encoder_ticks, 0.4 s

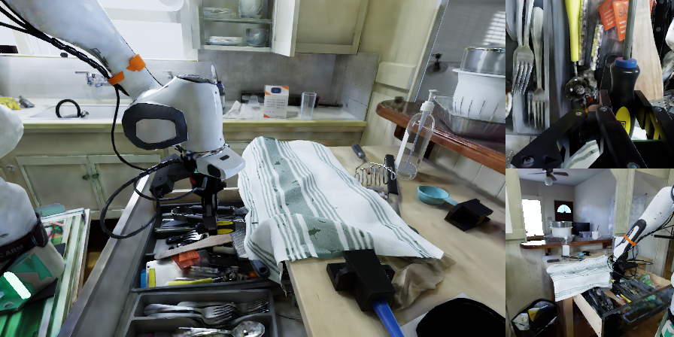R joints -11 -5 -6 -154 -2 153 3, 409 -122 -34, 5 -1 -100, 32 95 0, 29. Camera 271 -583 370, 41 79 -45, 89 -44 4
1928,1989,1976,298,2029,3784,2081,29

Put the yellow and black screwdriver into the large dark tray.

1920,2160,1987,277,2086,3985,2034,0
